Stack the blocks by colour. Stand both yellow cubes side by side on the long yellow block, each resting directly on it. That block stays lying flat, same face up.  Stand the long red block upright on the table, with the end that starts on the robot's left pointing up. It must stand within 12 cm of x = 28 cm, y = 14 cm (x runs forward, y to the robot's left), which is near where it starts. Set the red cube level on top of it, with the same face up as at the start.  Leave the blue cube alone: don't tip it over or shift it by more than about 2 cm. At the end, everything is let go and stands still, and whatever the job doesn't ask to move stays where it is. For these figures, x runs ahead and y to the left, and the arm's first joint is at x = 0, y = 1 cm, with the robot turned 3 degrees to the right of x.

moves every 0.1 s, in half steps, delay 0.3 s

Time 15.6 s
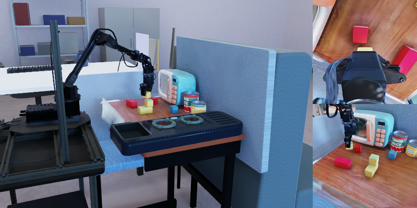C517 R487590604501600503555497584029

R498468447502466499490
R497472446502466499490
R498476447502468499490
R498478447502468499490
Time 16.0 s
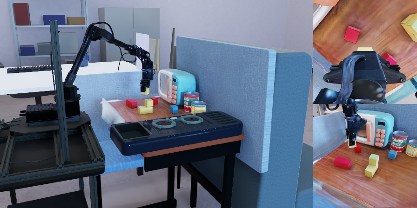C517 R486584596499600502531498595029

R498480444500466497490
R499482442500466497490
R499484442500466497490
R499486442500468497490
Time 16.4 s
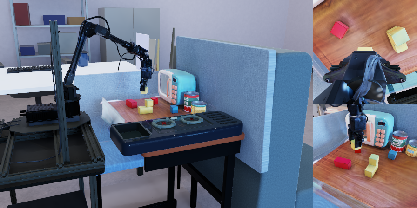C517 R484581586498600502506498600029

R499490442500468497490
R499492442500466497490
R497498443500466497490
R497504443499468498490
